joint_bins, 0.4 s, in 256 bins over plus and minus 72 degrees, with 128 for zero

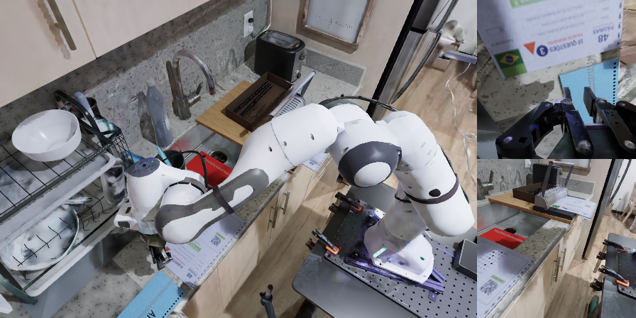R joints 35 41 9 -81 10 126 -41, 528 533 233, -10 24 -97, -96 24 16, 23. Camera 157 654 1074, 38 -52 -77, -81 -59 0

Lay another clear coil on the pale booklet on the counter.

119 112 120 106 132 132 142 65
